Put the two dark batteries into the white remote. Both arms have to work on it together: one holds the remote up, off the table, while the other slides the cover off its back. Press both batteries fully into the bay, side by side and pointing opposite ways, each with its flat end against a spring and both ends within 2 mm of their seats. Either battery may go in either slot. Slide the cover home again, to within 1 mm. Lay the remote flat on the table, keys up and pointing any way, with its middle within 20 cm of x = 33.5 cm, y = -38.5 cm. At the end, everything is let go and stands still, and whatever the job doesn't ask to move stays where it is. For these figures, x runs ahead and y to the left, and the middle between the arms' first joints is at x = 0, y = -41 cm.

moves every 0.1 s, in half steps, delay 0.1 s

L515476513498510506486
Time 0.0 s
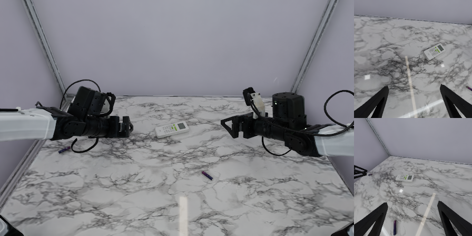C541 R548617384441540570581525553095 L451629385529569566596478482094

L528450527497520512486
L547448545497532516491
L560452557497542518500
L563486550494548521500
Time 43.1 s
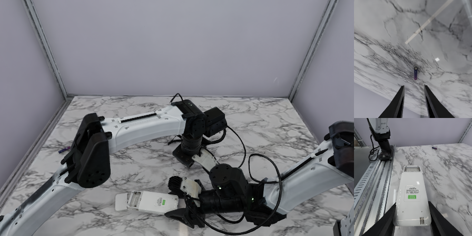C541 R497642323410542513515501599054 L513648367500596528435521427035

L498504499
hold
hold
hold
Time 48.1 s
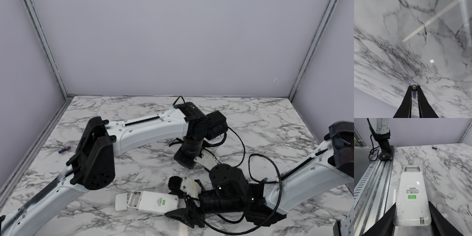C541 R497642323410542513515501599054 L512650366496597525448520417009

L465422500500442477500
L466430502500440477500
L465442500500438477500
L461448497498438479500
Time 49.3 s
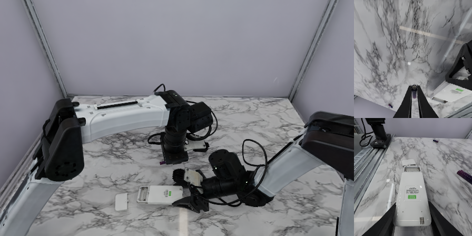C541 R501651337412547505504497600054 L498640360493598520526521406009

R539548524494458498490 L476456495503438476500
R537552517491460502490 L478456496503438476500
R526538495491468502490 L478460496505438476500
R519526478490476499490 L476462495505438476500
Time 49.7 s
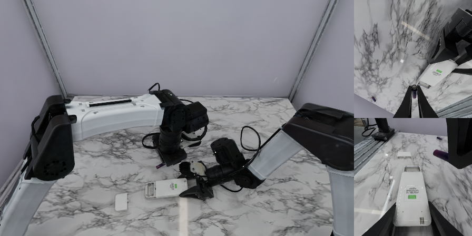C541 R505656346412546494490495599054 L494638358493598519551520417009

R517522470489484495490 L477466493504438478500
R517522470488488492490 L479466494504438478500
R516520475488492492490 L481468492504438478500
R515520477488494492490 L480470490504438478500
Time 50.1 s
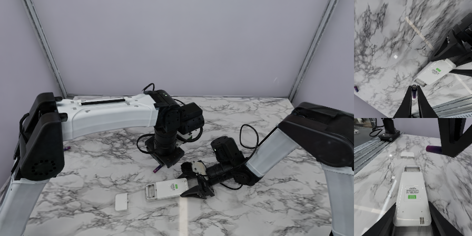C541 R506657346411545488484495599054 L491638355492598517573517434009

R514520481490496493490 L481472488504438478500
R513520485492498493490 L483472487504440478500
R512518489493500494490 L487474486504440478500
R510518493494500492490 L488478484506440479500
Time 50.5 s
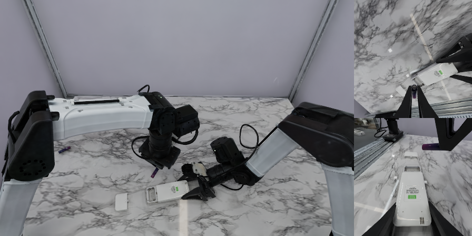C541 R506657344412544485481497598054 L487638353492598516589514457009

R510516495496502493490 L489482480506440481500
R509516497496502493490 L490484478506440481500
R507514498498502493490 L494486477506440481500
R507514498497502495490 L497490474506442481500
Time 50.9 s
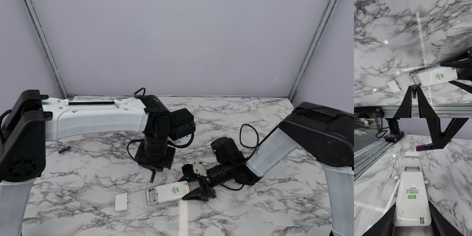C541 R506657343412544484481498598054 L484640350492599515598511484009

R506514500497502495490 L501486482505456483500
R506512500497502495490 L502488486505466485500
R507512498 L504490493505474485500
R507512498 L502492492504480487500
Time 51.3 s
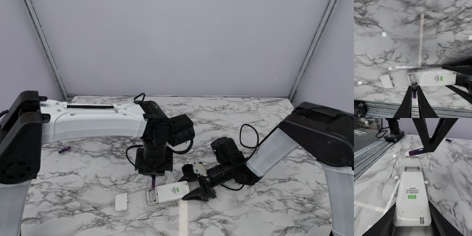C541 R506657343412544483481498598054 L484642347492599514600507505009

R505512497 L500492492505482489500
R505510497 L503490490505484489500
R505510497 L503490490505484489500
R505510497 L502488492505488489500
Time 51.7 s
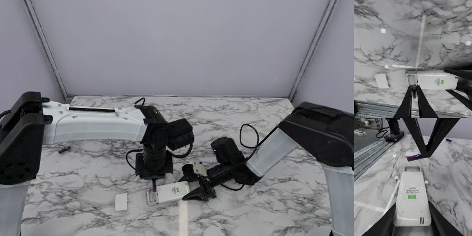C541 R506657343412544483481498598054 L484645345492599514599506514009

R505510497 L503482497505492489500
R505510497 L504476499505496489500
R505510497 L504474499505498491500
R505510497 L502474499505498491500
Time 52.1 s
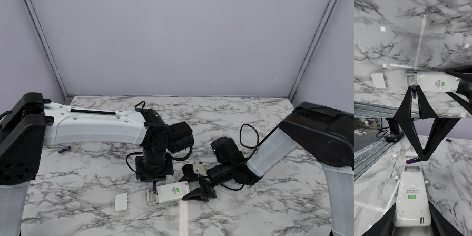C541 R506657343412544483481498598054 L484646345493599514598505518009

R505510497 L501474498504500493500
R505510497 L501476498504500493500
R505510497 L502484501
R505510497
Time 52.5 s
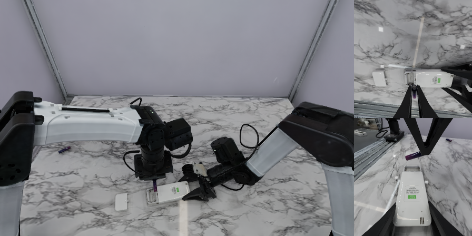C541 R506657343412544483481498598054 L484643345496599516598501518009

R505510497 L498506499
R505510497 L496508499
R505510497 L498508499
R505510497 L498508499
R505510497 L500506500
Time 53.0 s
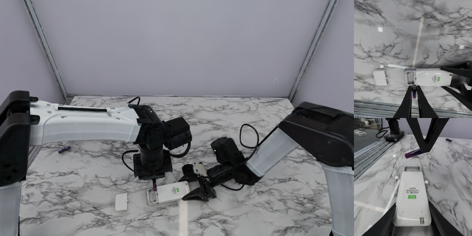C541 R506657343412544483481498598054 L484642344497599516598500518009

R505510497 L500506500
R504510499 L500506500
R505510497 L500504500
R505510497 L500504500
R505510497 L500504500
R505510497 L500504500
R505510497 L500504500
R505510497 L500504500
R504510499 L500504500
R504510499
R504510499
R504510499
R505510497
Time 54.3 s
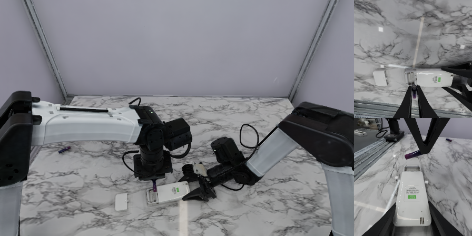C541 R506658343412544483481498598054 L484643344496599516598501518009

R505510497 L499510502
R505510497 L499520502
R504510499 L499526502
R504510499 L500522500
R504510499 L499518502
R504510499 L501516502
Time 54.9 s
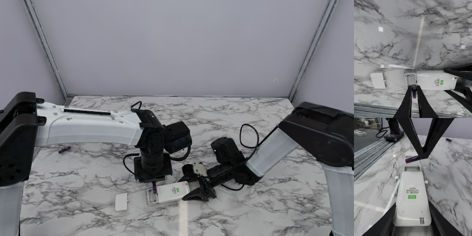C541 R506658343412544483481498598054 L484646344496599516598501518009

R504510499 L499520502
R505510497 L500522500
R504510499 L498522499
R504510499 L498514499
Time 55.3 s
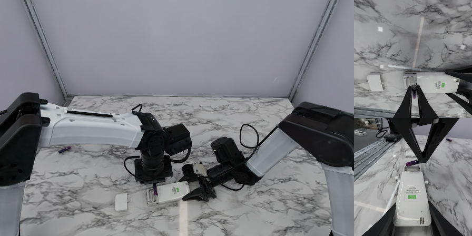C541 R506658343412545483481498598054 L484648344496599516598501518009

R504510499 L500508500
R504510499
R504510499
R504510499
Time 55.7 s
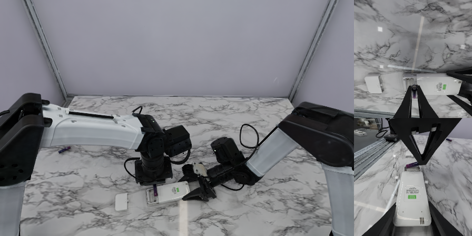C541 R506658343412545483481499598054 L484649344496599516598501518009

R504510499
R504510499 L498504499
R504510499 L498504499
R504510499
R504510499
R504510499
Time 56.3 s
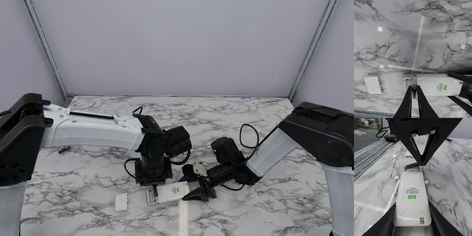C541 R506658343412545483481499598054 L484650344496599516598501518009

R504510499
R504510499 L489508503504496501500
R504510499 L482516503506492502500
R504510499 L480516505508492502500
R504510499 L491508508508492500500
R504510499 L503500511509496497500
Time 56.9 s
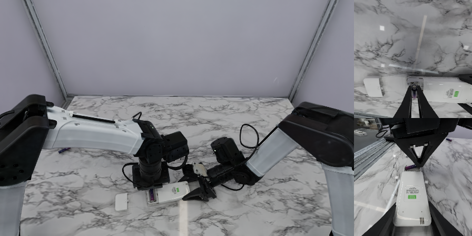C541 R507658343412545483481499598054 L481654343493599515598503520009

R504510499 L510498509507496496500
R504510499 L515500506506498495500
R504510499 L516498503504498495500
R504510499 L516498501504498495500
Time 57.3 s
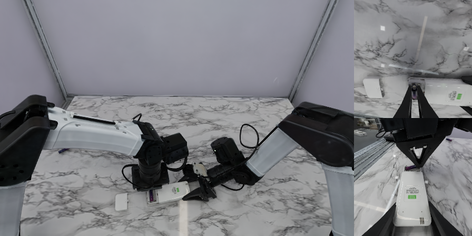C541 R507658343412545483481499598054 L481654343493599516598504521009

R504510499 L518498497502498494500
R504510499 L516500494
R504510499 L516500496
R504510499 L513500500
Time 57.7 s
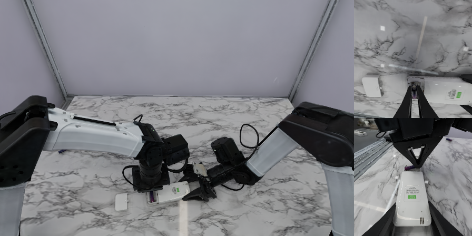C541 R507658343412545483480499598054 L481654342493598516598504522009

R502510499 L513500500
R502510499 L513500500
R504510499 L512500501
R502510499 L512500501
R502510499 L512500501
R502510499 L512500501
R502510499 L512500501
R502510499 L512500501
R502508499 L510500501
R502510499 L510500503
R502510499 L510500503
R502508499 L510500503
R502508499 L510500503
R502508501 L508500502
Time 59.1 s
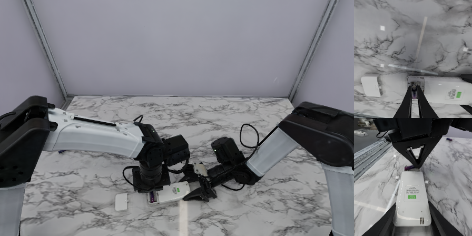C541 R507658343412545483480499598054 L482654342493598516597503522009

R502508501 L505496512
R500508500 L503492520503500497500
R500508500 L500492521
R500508500 L500478523
R500508500 L502462521
R500508500 L502462521
R500508500 L502464521
R500508500 L502464521
R500508500 L502464521
R500508500 L502464521
R500508500 L502464521
R500508500 L501468519
R500508500 L486482506
R500508500 L471496493497502510500
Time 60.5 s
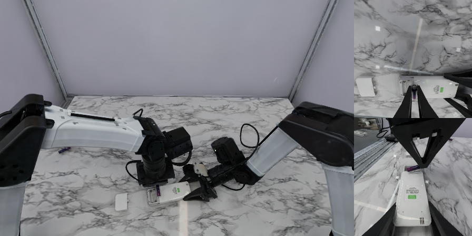C541 R507658343412545482480500598054 L486650345499598519597497523009

R500508500 L474496490497502510500
R500508500 L476496489497500510500
R502508501 L479498492498500508500
R502508501 L483502493498500506500
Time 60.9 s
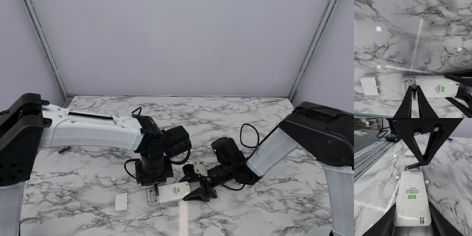C541 R507658343412545482480500598054 L484649345498598518598498522009

R502508501 L488504497
R500508500 L492506498
R500508500 L494506498
R500508500 L496506501
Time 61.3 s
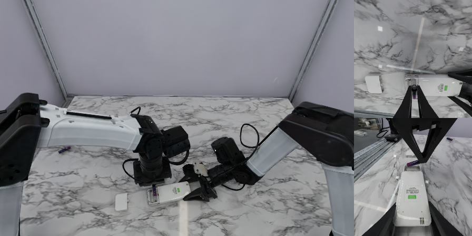C541 R507658343412545482480500598054 L483649344496598517598500522009

R502508501 L498504501
R502508501
R502508501
R500508500 L503500503
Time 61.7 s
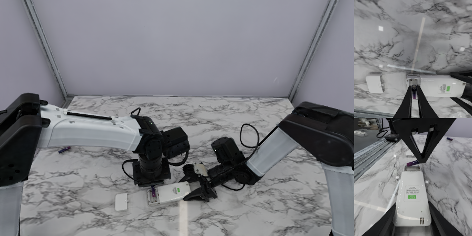C541 R507658343412545482480500598054 L482650344495598517598501522009

R500508500 L503500503
R500508500 L503500503
R500508500
R500508500
R500508500 L501508504
R501508502 L500516506502498501500
R501508502 L500522506
R501508502 L501526504
R500508500 L506526500498498499500
R500508500 L510526495
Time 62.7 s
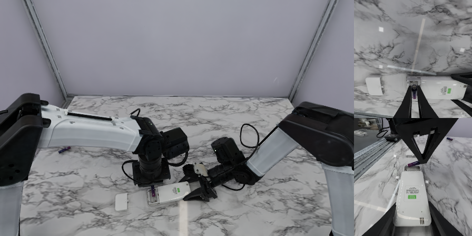C541 R507658343412545482480500598054 L482650345495598518598501522009

R500508500 L509524490
R500506500 L508524486495498503500
R500508500 L506526481491498502500
R500508500 L507526477489498501500
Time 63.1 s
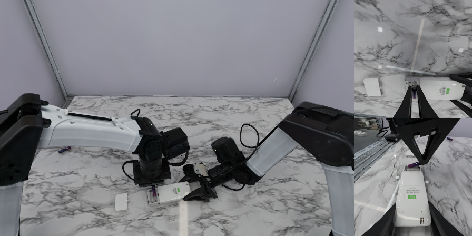C541 R507658343412545482480500598054 L483651345496598518598499522009

R500508500 L506526479491498502500
R501506502 L506526479491498502500
R502508501 L506526481491498502500
R502508501 L506526481491498502500
R500508500 L506526481491500502500
R500508500 L506526481491500502500
R500508500 L505524483491500502500
R500508500 L505518485494500500500
R500506500 L505508491
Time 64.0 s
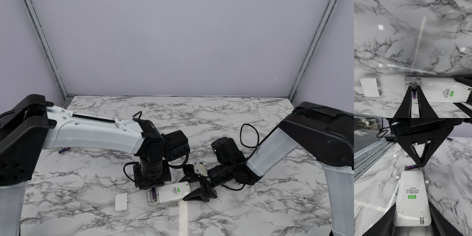C541 R507658343412545482480500598054 L483653344495599515597501523009

R500508500 L503500497
R501506502
R501508502
R502508501
